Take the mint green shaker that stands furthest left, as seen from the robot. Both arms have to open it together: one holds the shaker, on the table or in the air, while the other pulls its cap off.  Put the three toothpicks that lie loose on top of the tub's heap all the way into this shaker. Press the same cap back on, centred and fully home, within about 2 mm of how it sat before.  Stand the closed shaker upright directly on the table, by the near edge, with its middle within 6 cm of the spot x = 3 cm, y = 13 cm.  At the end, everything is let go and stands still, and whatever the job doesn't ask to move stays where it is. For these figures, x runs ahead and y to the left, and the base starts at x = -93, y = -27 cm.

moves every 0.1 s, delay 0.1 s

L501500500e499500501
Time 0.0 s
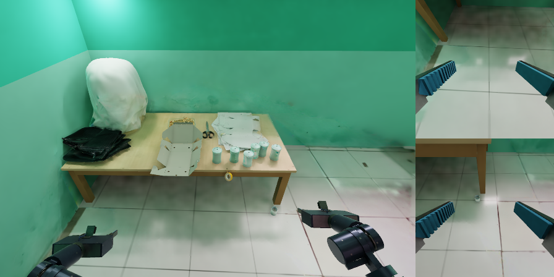C536 R609685377502568573600499498092e612642252 L397696358500568573600499501092e391645232 E500536

R499502500 L504501502499502499500e498500503
R499502499 L508500503499505499500e495499506
L512498505499507499500e492499508
L515497506499509499500e490498511
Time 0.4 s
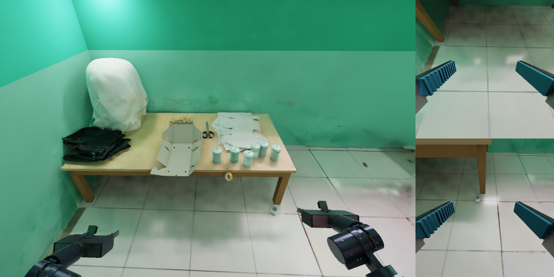C536 R608685377502568573600499498092e612642252 L399696359504569573600498496092e390645233 E500536

L519496506498510499500e488498513
L523495505498512499500e486497515
L526493505499515499500e484496516
L528492503499517498500e482494517
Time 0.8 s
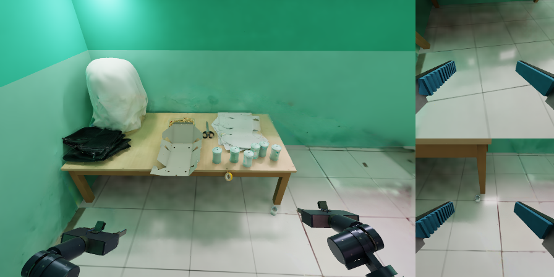C536 R608685377502568573600499498092e612642252 L408694361517570569598497478092e384644238 E500536

L530490500499518498500e481493519
L531488498499520498500e481492520
L532486494499521498500e480490521
L532483491500521498500e479489520
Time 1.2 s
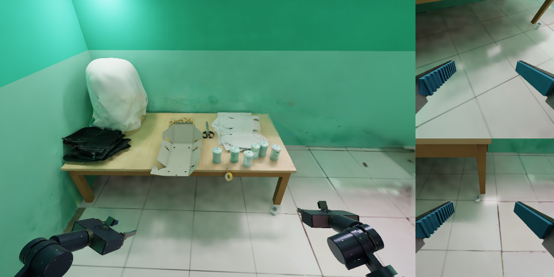C536 R609685377502568573600499498092e612642252 L421690360538570560587495451092e376641245 E500536

L531482488501522498500e480487520
L530480485501523497500e480486520
L528478482501522497500e480485519
L526476479502521497500e480484517
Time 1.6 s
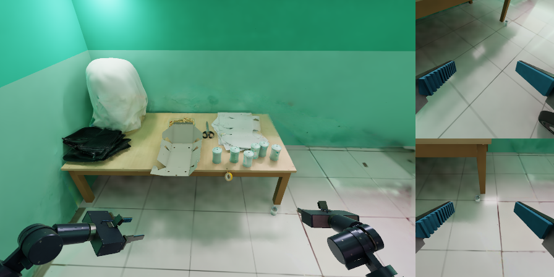C536 R609685377502568573600499498092e612642252 L435682354558568545565494424092e367635253 E500536

L523476477503521496500e481484516
L521475475502520495500e482483515
L518474475502519495500e483483515
L514475476503518495500e485484513
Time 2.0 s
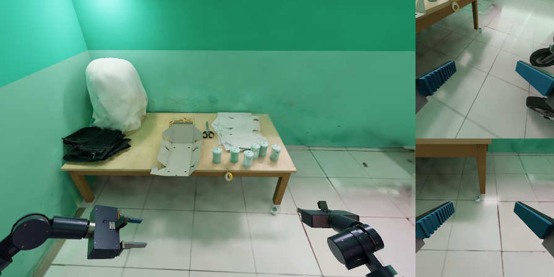C536 R609685377502568573600499498092e612642252 L445671344574562527538495407092e359628260 E500536

L511476477503516495500e486485511
L509477478502513495500e488486510
L507479481502511496500e489487508
L506482484502510496500e492489508
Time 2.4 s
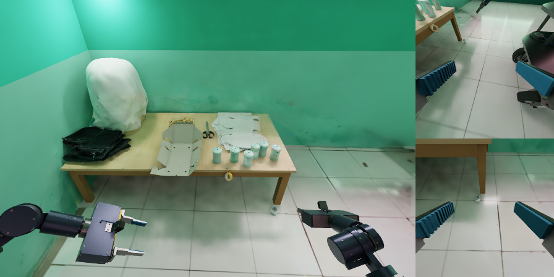C536 R609685377502568573600499498092e612642252 L450661334582555512515498401091e354622264 E500536

L504485488501508497500e494491506
L502488492501505498500e495493504
L501493496501503498500e497496502
L500498499e499499501
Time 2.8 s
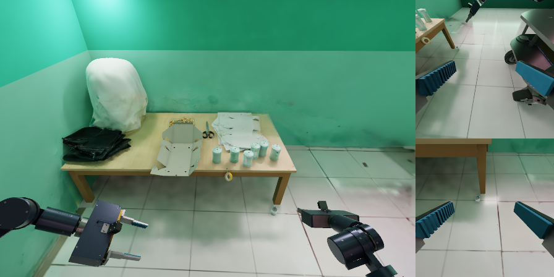C536 R609685377502568573600499498092e612642252 L452655328585552504504500400091e351619266 E500536

hold
hold
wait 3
R492497503500499501500e499500503
R472490509501496503500e497498509
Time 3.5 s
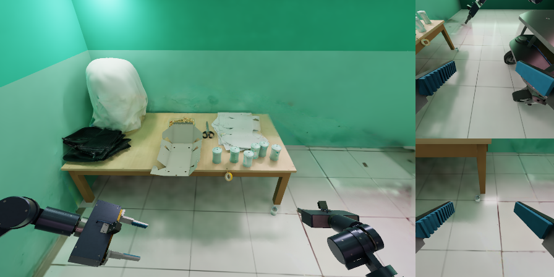C536 R608685377502568573600499498092e612642252 L452655328586551503503500400091e351619266 E500536

R444481515502492505500e493496516
R418471517503487507500e489494523
R396461515503483508500e486491529
R381454507503481508500e483487534
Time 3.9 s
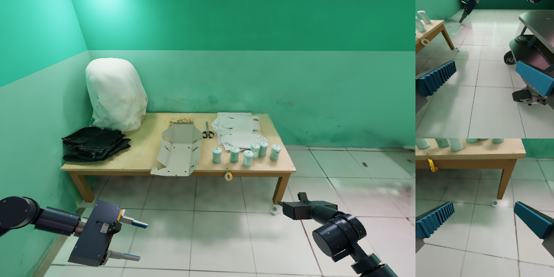C536 R581675383485566574599507513092e609639260 L452655328586551503503500400091e351619266 E500536

R372451494502478507500e480483537
R368452479501476505500e478480538
R372455464500475502500e477476538
R382463450500474499500e476474536
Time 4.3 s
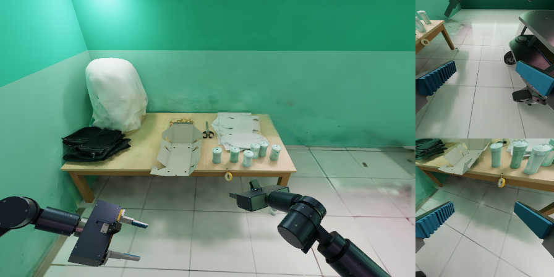C536 R527656377456562565588516544092e600632275 L452655328586551503504500400091e351619266 E500536

R397474439500475496500e476472532
R414485433499477493500e476471529
R433496433499479490500e476471525
R451504438500482489500e478473520
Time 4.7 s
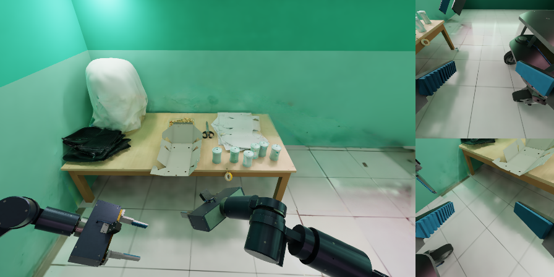C536 R486647350441567545568511572092e590621288 L452655328586551503504500400091e351619266 E500536

R467510447500485489500e482477516
R480513458500489490500e485480512
R490511470501492492500e489485508
R496507483501495495500e494492504
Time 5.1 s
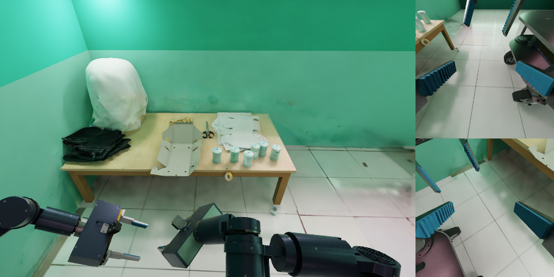C536 R473651329444576534553502585092e583612294 L452655328586551503503500400091e351619266 E500536

R498503495e497497502
hold
hold
hold
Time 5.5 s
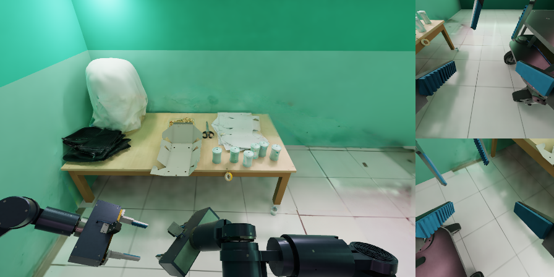C536 R472652326445577532551500586092e582610295 L452655328586551503503500400091e351619266 E500536

hold
B504502496
B509504493
B513506491
B517508490
B518508489
B519509489
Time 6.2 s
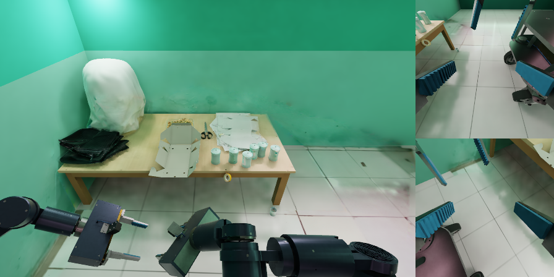C536 R471644326445577533551500586092e580602294 L450647328586551503503500400091e349610267 E500536

B519509489
B519509489
B519509489
B519509489
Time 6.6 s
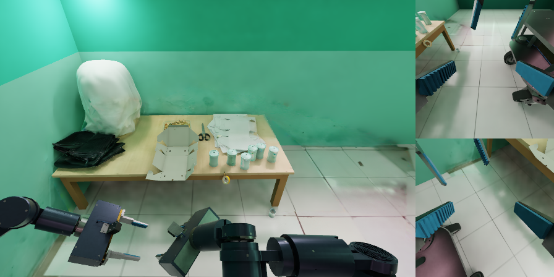C536 R475649325446577533551500586092e584607293 L454652328586551503503500400091e353615266 E500536

B518509489
B518509489
B518509489
B519509488
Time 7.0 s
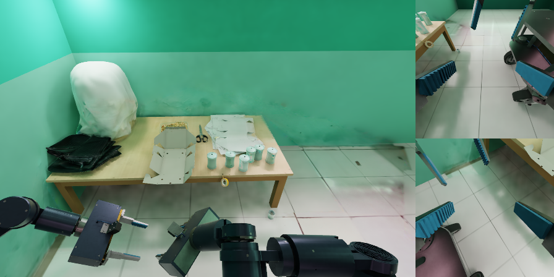C536 R476651326445577533551500586092e585609293 L455654328586551503503500400091e354617266 E500536

B519509488
B519509488
B519509489
B519509489
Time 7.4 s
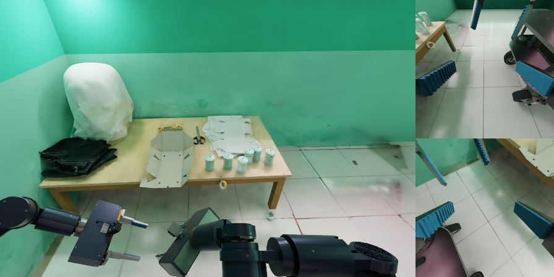C536 R471649327446577533552500586092e580607294 L450652329586551502502500400091e349615268 E500536

B519509489
B518509489
B518509489
B518509489
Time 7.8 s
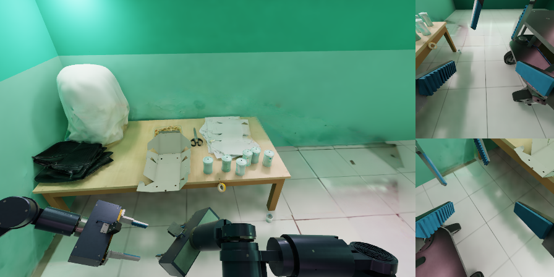C535 R470647324445577532551500586092e580605293 L450650326586551503504500400091e349614264 E500536

B518508489
B519508489
B519509489
B519509489
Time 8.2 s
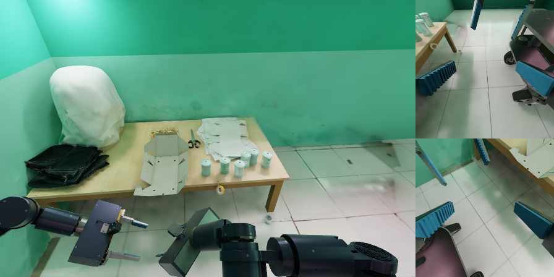C535 R469647325445577533551500586092e578604294 L448649328586551503503500400091e347613265 E500536

B519509488
B519509488
B519509488
B518509489
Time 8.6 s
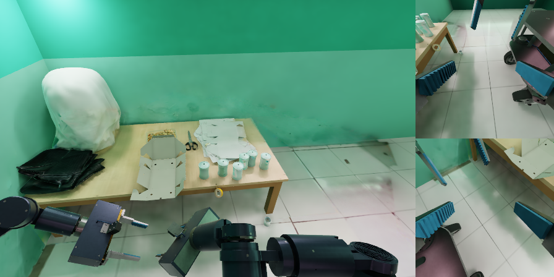C536 R471650325445577533551500586092e580608293 L451653328586551503503500400091e349617266 E500536

B518509489
B518509489
B518509489
B519509489
